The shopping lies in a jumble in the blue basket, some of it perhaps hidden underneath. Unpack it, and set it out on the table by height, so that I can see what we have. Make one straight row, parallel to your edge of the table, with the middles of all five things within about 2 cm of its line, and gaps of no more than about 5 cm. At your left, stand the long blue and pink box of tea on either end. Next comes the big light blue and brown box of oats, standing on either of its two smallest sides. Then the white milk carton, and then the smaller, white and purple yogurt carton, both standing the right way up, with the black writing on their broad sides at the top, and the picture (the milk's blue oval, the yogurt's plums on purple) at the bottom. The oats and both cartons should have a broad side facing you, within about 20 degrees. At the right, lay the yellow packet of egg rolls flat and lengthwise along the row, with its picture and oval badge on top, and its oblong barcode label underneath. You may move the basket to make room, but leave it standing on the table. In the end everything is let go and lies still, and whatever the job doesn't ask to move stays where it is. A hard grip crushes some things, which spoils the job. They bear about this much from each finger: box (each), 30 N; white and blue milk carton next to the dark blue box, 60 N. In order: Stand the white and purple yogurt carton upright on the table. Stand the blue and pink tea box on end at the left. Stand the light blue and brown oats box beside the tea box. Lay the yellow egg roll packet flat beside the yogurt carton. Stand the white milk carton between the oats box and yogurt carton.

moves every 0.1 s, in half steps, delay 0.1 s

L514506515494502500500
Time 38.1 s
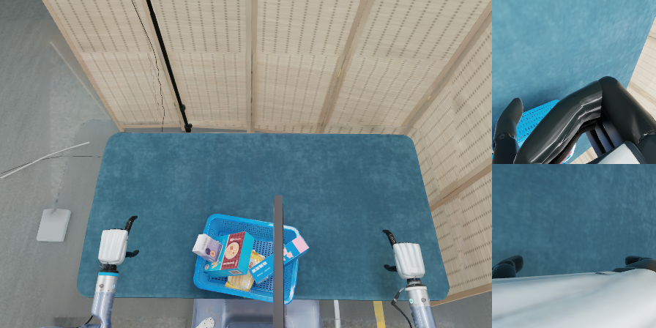C561 R617768317464581546495449586106e626698238 L407760329541576551503443582105e389696250

L530510531486504498500
L547512542480506496500
L553514544476506497500
L544512533482506498500
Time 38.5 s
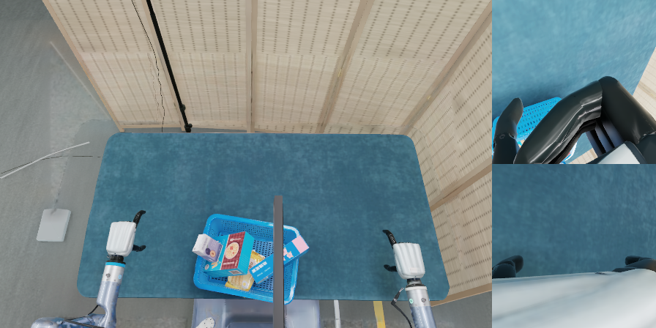C561 R617768317464581546495449586106e626698238 L413762335543580542504452588105e390693254

L548512521481506500500
L559516519475508498500
L554510515480508498500
L553510506479508500500
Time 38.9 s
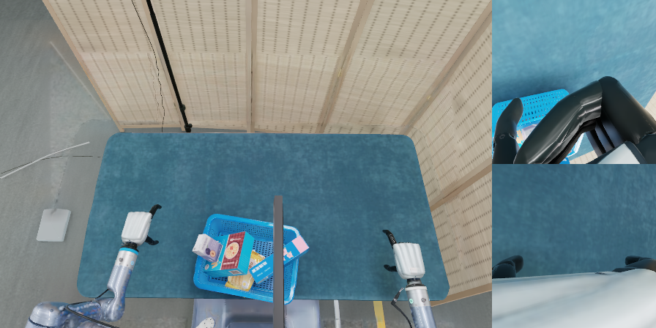C561 R617768317464581546495449586106e626698238 L425765340546585526509467594105e392686262

L562514496473508500500
L554508496479508500500
L550506488479508500500
L556510476474508502500
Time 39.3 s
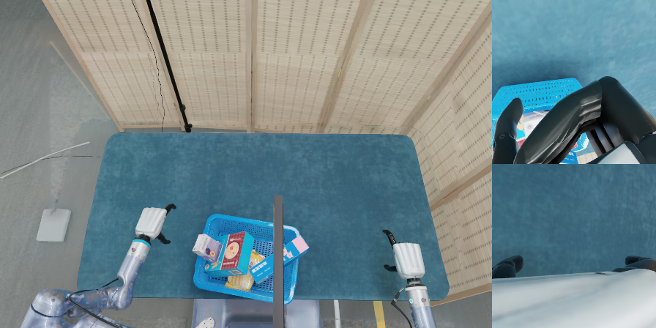C561 R617768317464581546495449586106e626698238 L435768339546588509514482597105e395679268

L551506478479508502500
L544504474481508500500
L539506470480508502500
L541504469483508501500
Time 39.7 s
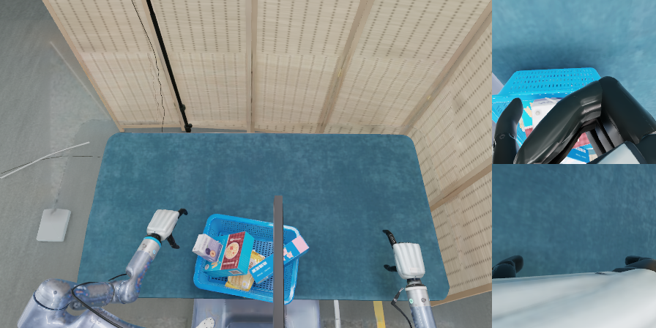C561 R617768317464581546495449586106e626698238 L444769335545589495519495598105e398674271

L528502477487504500500
L521502479489504501500
L518500483491504501500
L516500484491502501500
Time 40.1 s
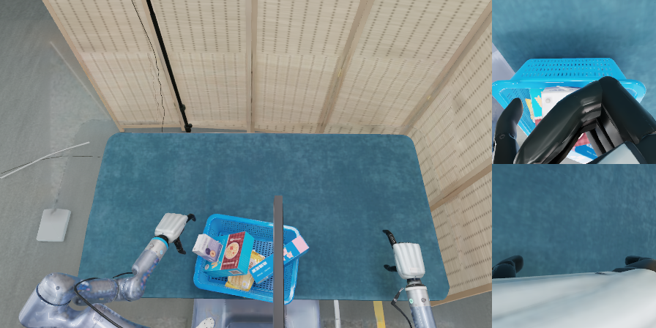C561 R617768317464581546495449586106e626698238 L451769330544588485523505597105e401670273

L513500485494502500500
L511500487496502501500
L510502488496502501500
L510500488494502500500
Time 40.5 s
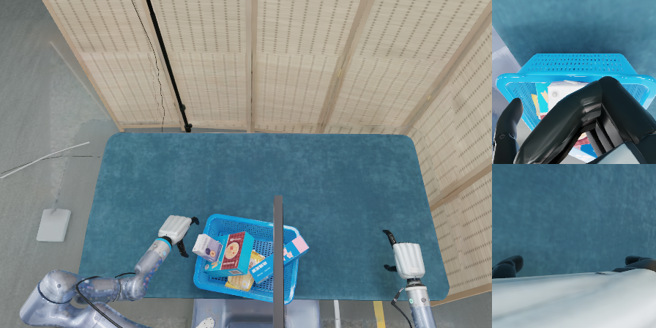C561 R617768317464581546495449586106e626698238 L453770327544588481525509597105e403668274

L510500488494502500500
L507500492
L503500497
hold
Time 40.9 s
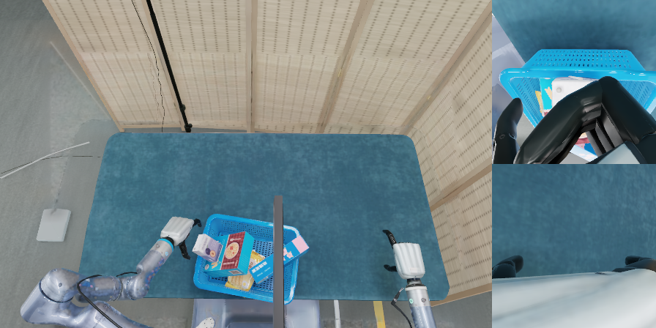C561 R617768317464581546495449586106e626698238 L454770326544587478526511596105e404667275

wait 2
L501506498
L501512496
L503516497
L503516497
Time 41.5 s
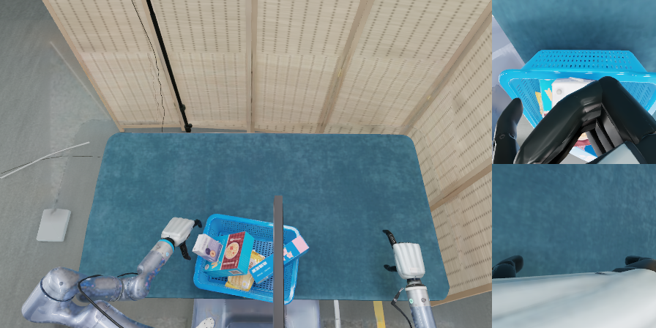C561 R617768317464581546495449586106e626698238 L455771325543587478526511596105e404668276

L503516497
L501516496
L501516498
L501514498
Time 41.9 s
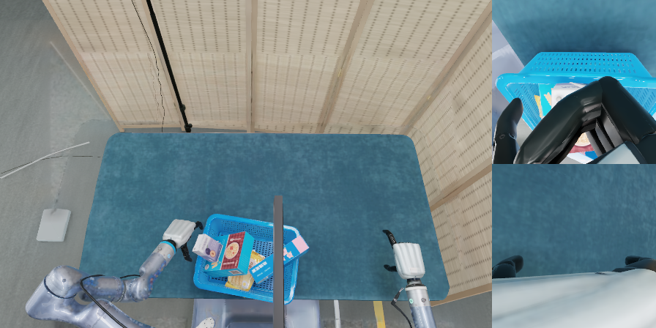C561 R617768317464581546495449586106e626698238 L455774325544587478526511596105e403671277

L503514497
L503516497
L503516497
L501516498
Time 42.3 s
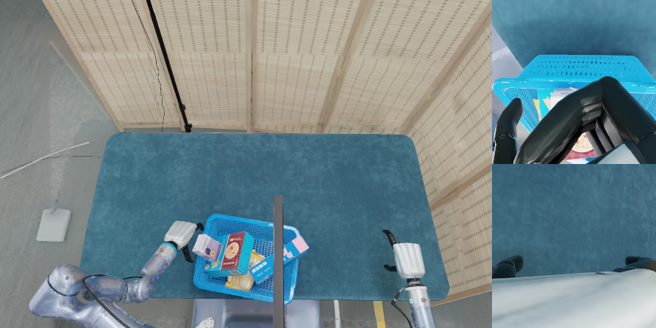C561 R617768317464581546495449586106e626698238 L456777324544587478526511596105e403675278

L500510500
hold
hold
hold
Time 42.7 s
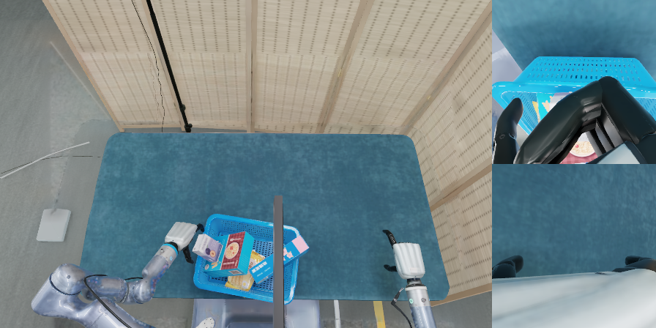C561 R617768317464581546495449586106e626698238 L456778324544587478525511596105e403676279

L500500500499500502460
L500500500499500502460
L503500499500500500460
L501502496500502500460
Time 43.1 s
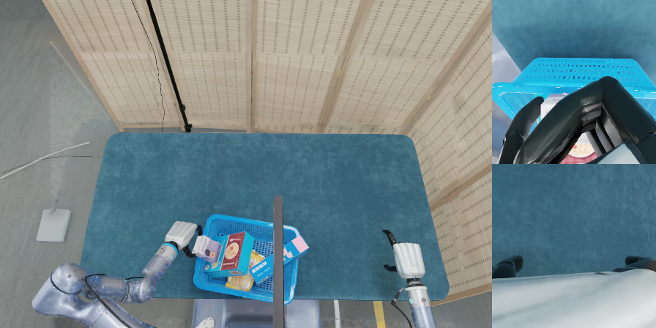C561 R617768317464581546495449586106e626698238 L456778324543588478525511596062e403676279

L501500498500502500460
L501500498500500500460
L501500498500500500460
hold
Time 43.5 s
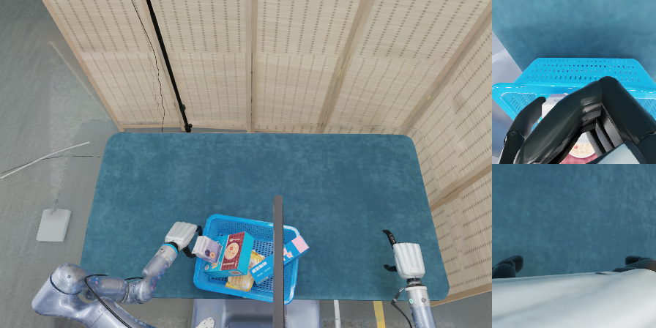C561 R617768317464581546495449586106e626698238 L456778324543588478526511596061e403675279

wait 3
L512478508502502501490
L522456517504504501490
L520438550513510506490
L506434580520514510490
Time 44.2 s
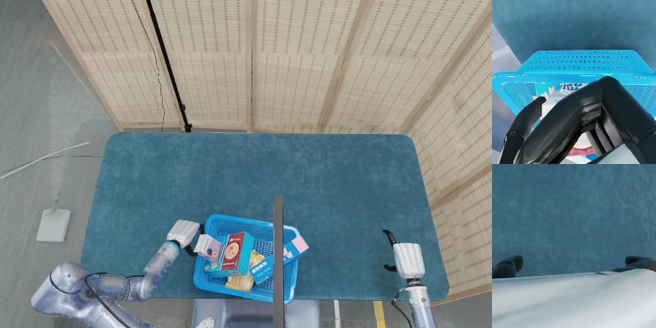C561 R617768317464581546495449586106e626698238 L459772327541589478529510595061e405671279

L502442587524516512490
L503452576522518511490
L504460566518518510490
L510458568519522512490
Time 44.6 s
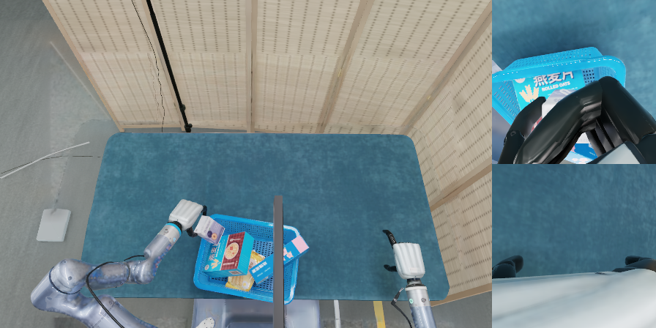C561 R617768317464581546495449586106e626698238 L459763342532594486540500592061e408666280

L516460568519524512490
L517466553516520509490
L521472553518522510490
L533472556519528512490
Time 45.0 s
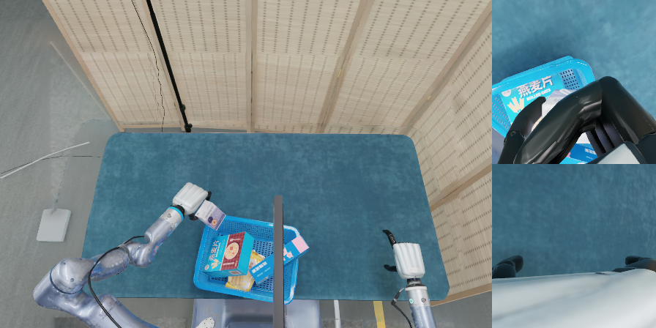C561 R617768317464581546495449586106e626698238 L462757352524597492552494585061e409665280

L525478541514518509490
L528482536512520508490
L539484542515528511490
L549482549520534515490
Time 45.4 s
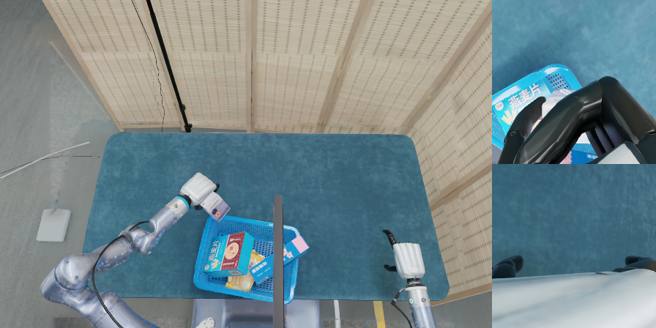C561 R617768317464581546495449586106e626698238 L469753361515599499568490573061e410669284

L556488543519534514490
L559492538520536515490
L563494534520536517490
L566498525518536516490
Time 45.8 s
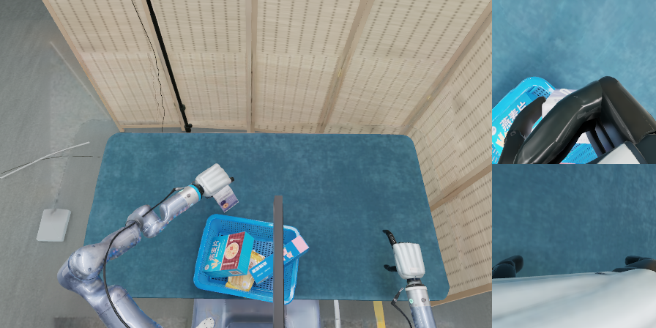C561 R617768317464581546495449586106e626698238 L479753368506600507583491554061e416673290

L569498522519538514490
L572502517519538514490
L574504513518536516490
L576514505515534513490
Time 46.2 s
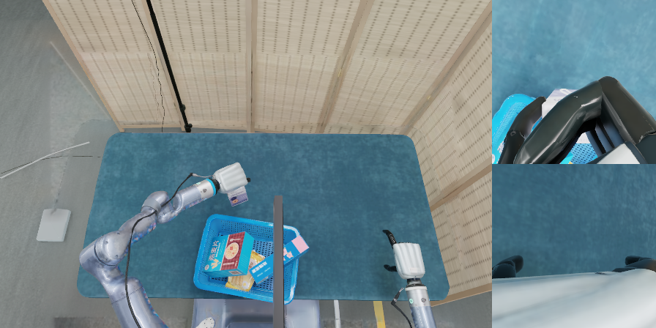C561 R617768317464581546495449586106e626698238 L491754371499599517594495534061e425674297

L574524505515534513490
L548520500510522507490
L523534499505510504490
L510554503502504501490
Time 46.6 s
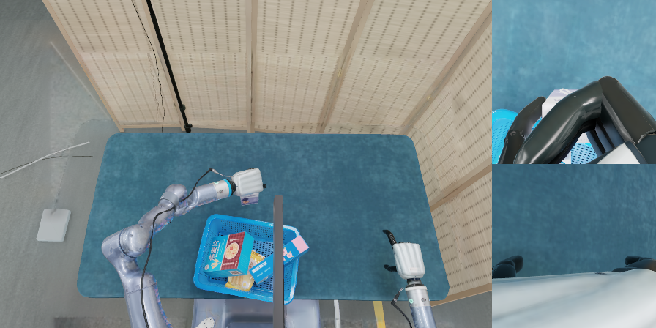C561 R617768317464581546495449586106e626698238 L502759372495596526599500516061e434680302

L508572501500504500490
L506546500
L504546499
L503552503
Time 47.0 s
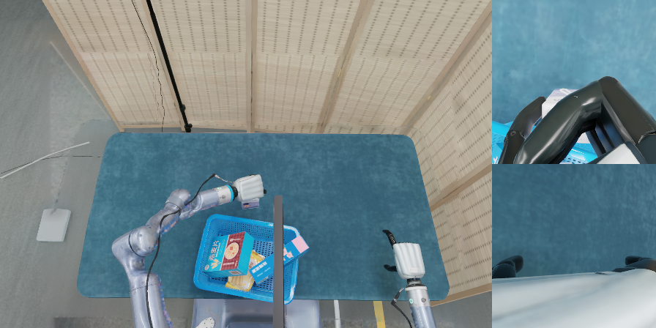C561 R617768317464581546495449586106e626698238 L503771372495596527599501514061e436690304

L503562499
L504546501
L504536501
L502530501
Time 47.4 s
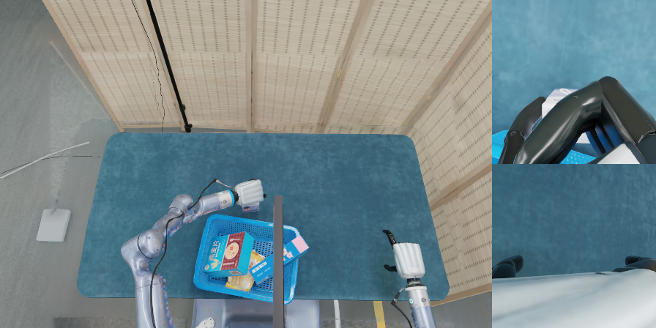C561 R617768317464581546495449586106e626698238 L503781372495596526599501514061e438698304

L502526501
L501518503
L501514503
L501512503
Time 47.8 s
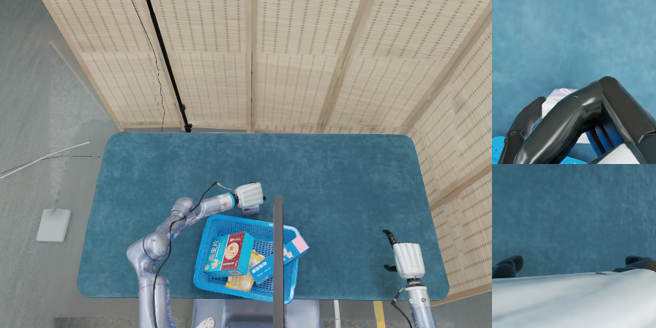C561 R617768317464581546495449586106e626698238 L503787372495596526599501514061e440703304

L502512501
L502510501
L501512503
L501506503
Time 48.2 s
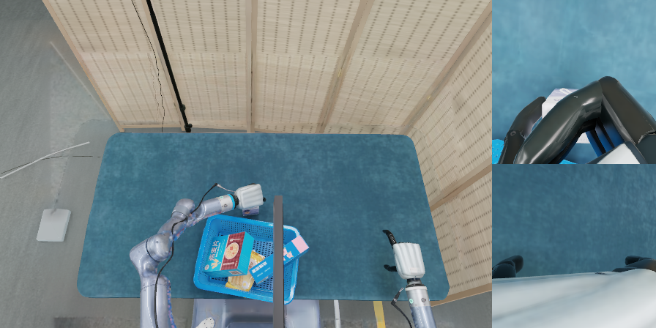C561 R617768317464581546495449586106e626698238 L503790372495596526599501514061e440706304

hold
L502496501
L501496503
L501494503
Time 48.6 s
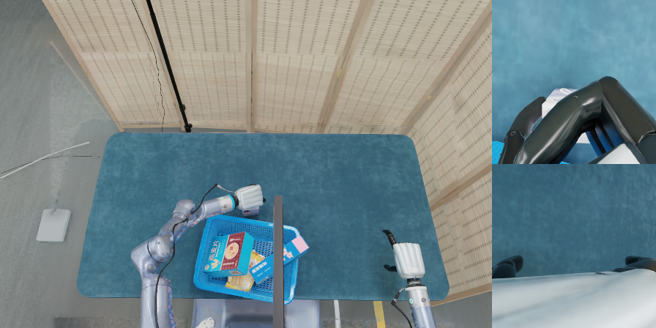C561 R617768317464581546495449586106e626698238 L503790371495597526599501514061e441707303

L501496503
L501496503
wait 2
L500500506503500499490
L500504513503500497490
L501510511502500494490
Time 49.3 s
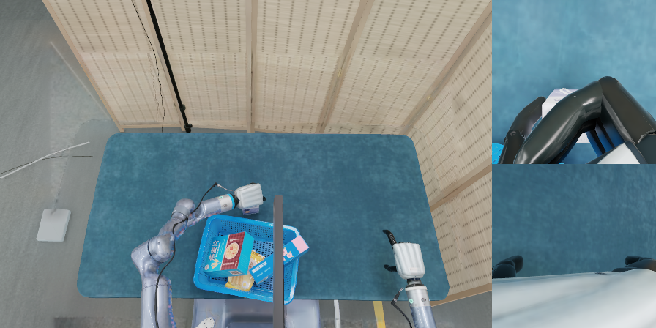C561 R617768317464581546495449586106e626698238 L503789373497596527599499515061e442709303

L499512508
L499512508501500496490
L501508504
L501514496
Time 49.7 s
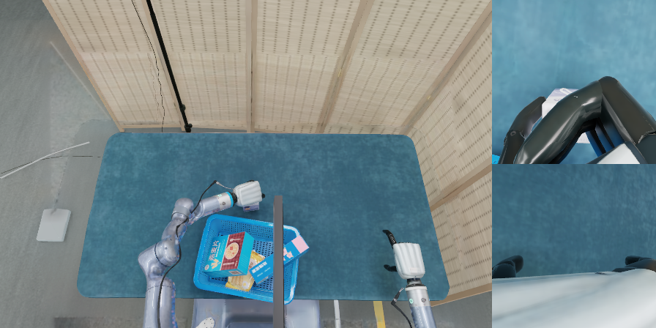C561 R617768317464581546495449586106e626698238 L503790376500596529599496515061e444714302

L502520494
L500500500500500500490
L500500500
hold
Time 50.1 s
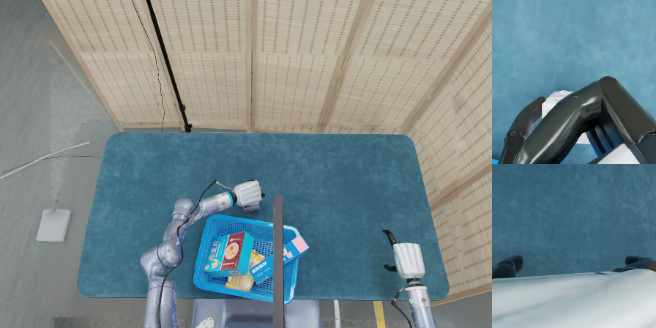C561 R617768317464581546495449586106e626698238 L502791376500596529599495515061e445715301

hold
L504504495
L501504496
hold
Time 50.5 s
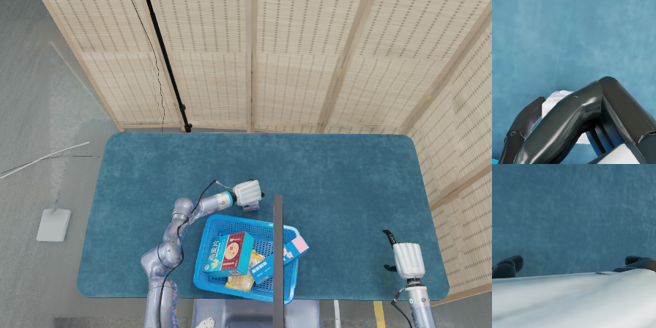C561 R617768317464581546495449586106e626698238 L502791377500596529599495515061e445716301

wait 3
L500500500500500500532
L500500500500500500532
L500500500500500500526
L500502500500500500507
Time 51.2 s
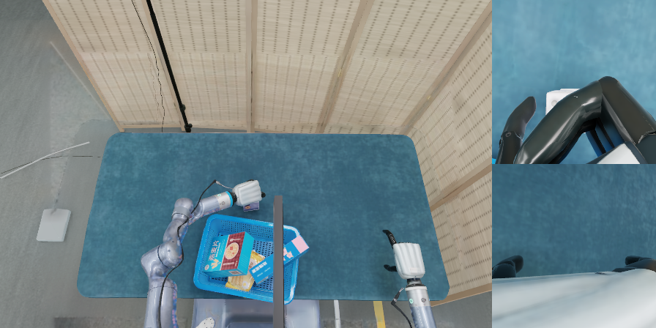C561 R617768317464581546495449586106e626698238 L502791377500596529599495515082e445716301

hold
hold
hold
hold
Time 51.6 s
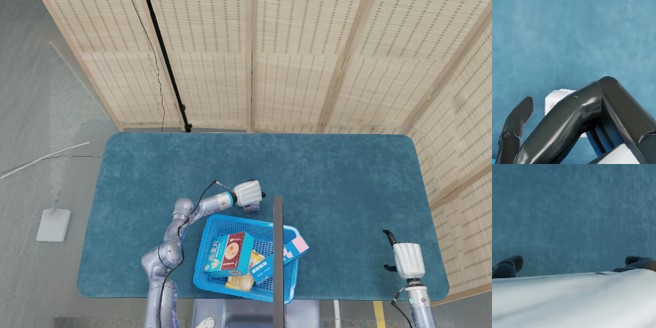C561 R617768317464581546495449586106e626698238 L503791377500596529599495515084e445715302

hold
L500474494
L502450486501502498500
L507422473504512495500
L510418455508522496500
L517424434508532496500
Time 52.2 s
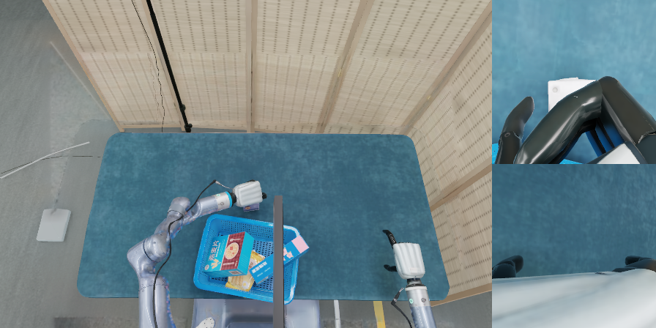C561 R617768317464581546495449586106e626698238 L504779370504595531600494506084e437702303

L519432426510536495500
L518446430510534495500
L517458434508530496500
L509470451505524497500
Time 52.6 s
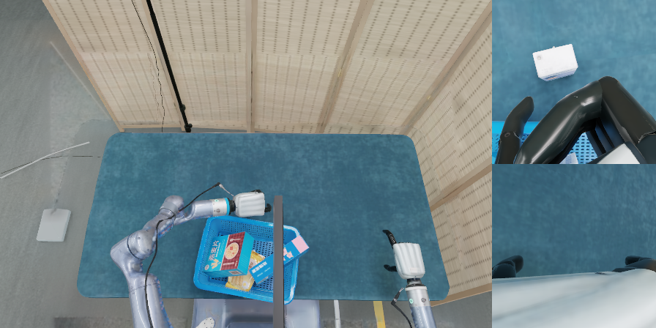C561 R617768317464581546495449586106e626698238 L508768356515592535598491482084e432693303

L512474447506526495500
L515474440508528496500
L514478450507524498500
L514484450508524496500
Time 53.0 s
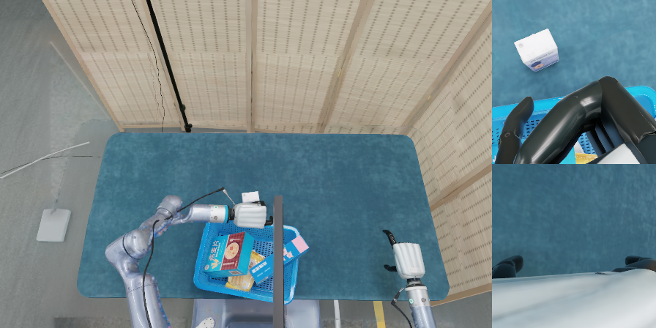C561 R617768317464581546495449586106e626698238 L510764346523591535594490466084e431690302

L515488438508530496500
L512494447505524497500
L514498450505524497500
L517504438508530496500
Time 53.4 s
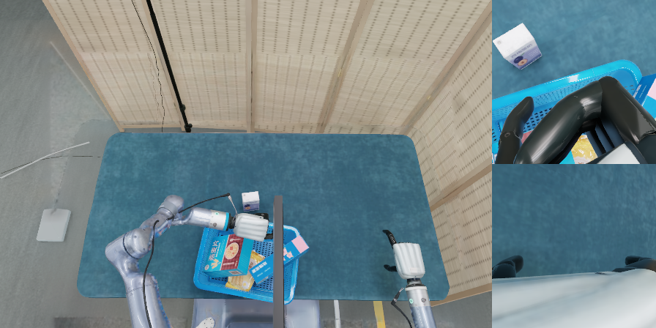C561 R617768317464581546495449586106e626698238 L513762335531588535585490449084e432690303

L516504449506524495500
L514510450505522497500
L516516442508528496500
L515516446505524497500
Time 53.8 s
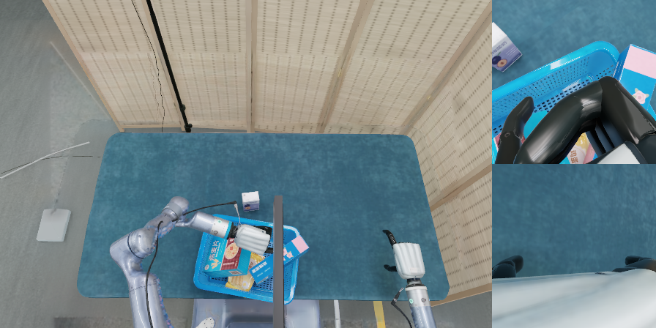C561 R617768317464581546495449586106e626698238 L516764324540585533574491433084e434692303

L513518452505522497500
L513518454505522497500
L513520454503522497500
L510514468503516497500
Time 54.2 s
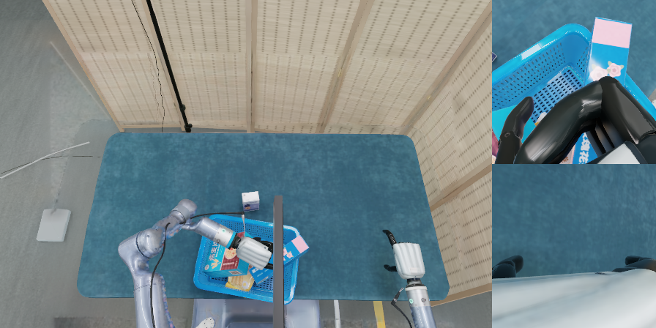C561 R617768317464581546495449586106e626698238 L518767315546584529563492423084e438695304

L508512473503512499500
L505510477503510499500
L506510481503510499500
L505508483503508499500
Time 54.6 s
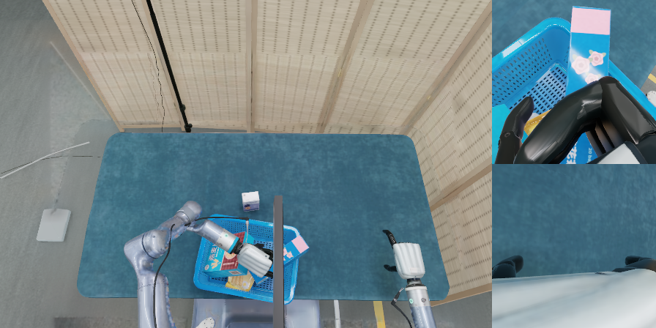C561 R617768317464581546495449586106e626698238 L519770310549583527557493418084e440698305

L505506485503508499500
L503506484501508498500
L505506485501506498500
L504506487502506501500
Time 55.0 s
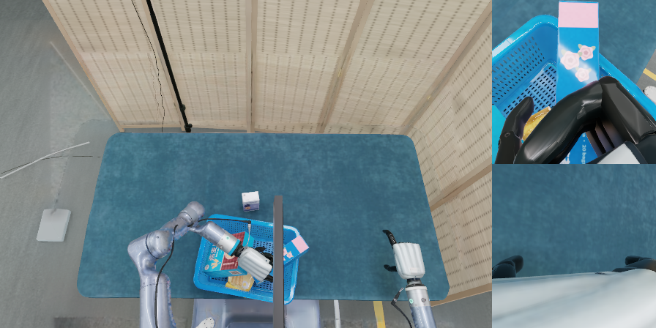C561 R617768317464581546495449586106e626698238 L520771308552582526553494415084e442699305

L503504490
L503502497
hold
hold
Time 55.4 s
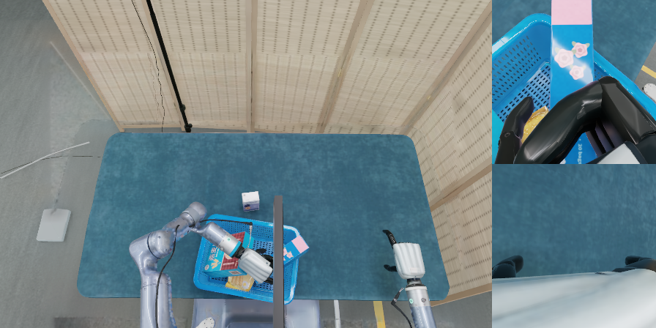C561 R617768317464581546495449586106e626698238 L520771307551582526551495414084e442699305

hold
hold
L503506499
L504510501
L506514502
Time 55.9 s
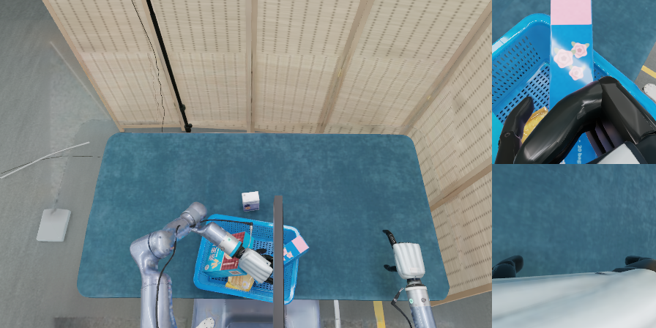C561 R617768317464581546495449586106e626698238 L521772307552582526551495414084e443700305

L506514502
L504514501
L504512501499500497500
L504512501
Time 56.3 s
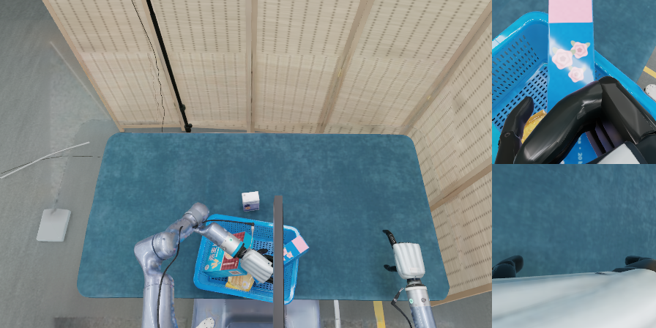C561 R617768317464581546495449586106e626698238 L522775307552582526551494414084e445704305

L504512501
L506512502
L506514502
L506514502
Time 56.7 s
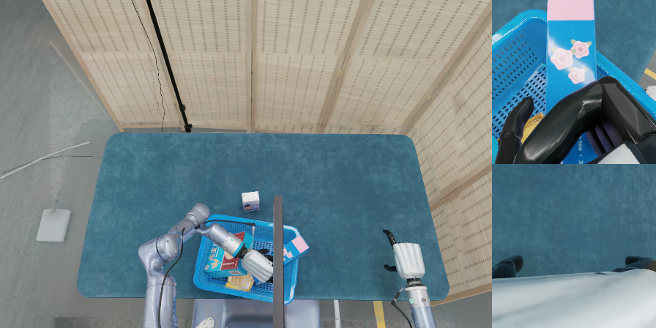C561 R617768317464581546495449586106e626698238 L523777308552581525551494414084e446707304

L504512501
L500506500
hold
hold
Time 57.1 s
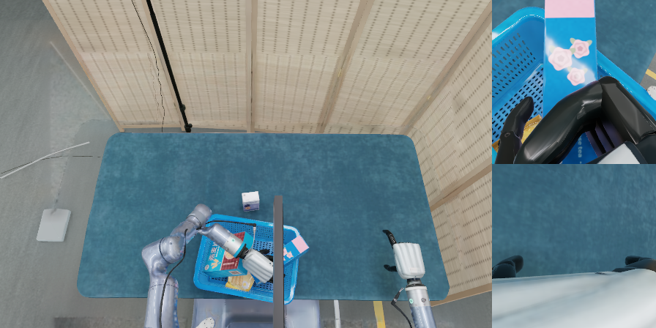C561 R617768317464581546495449586106e626698238 L524779308553581525551493414084e447709304

hold
L499500502500498500460
L500500500500498500460
L500500500500500500460
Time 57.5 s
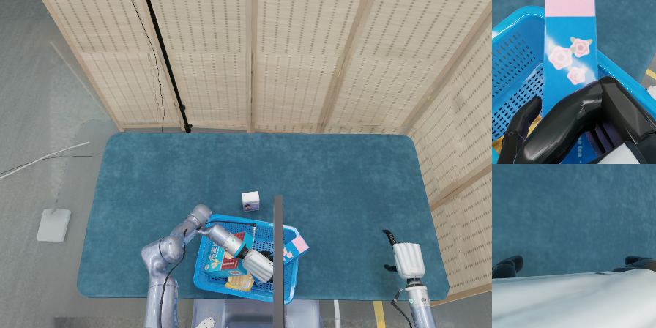C561 R617768317464581546495449586106e626698238 L523779308552582525552494415046e447709304

L499498502500500500460
L500498500500500500460
L501500498500500500460
L502500501500500500460
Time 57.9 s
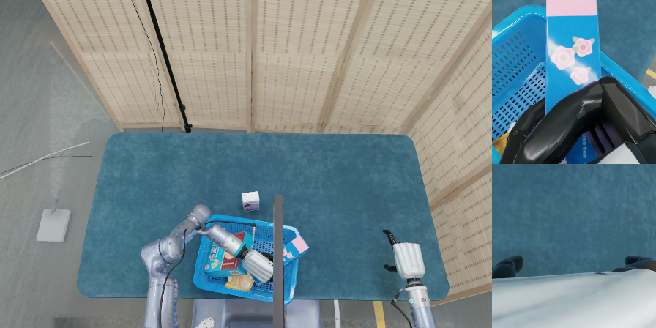C561 R617768317464581546495449586106e626698238 L523779308552582525552494415046e447709304

hold
hold
hold
hold
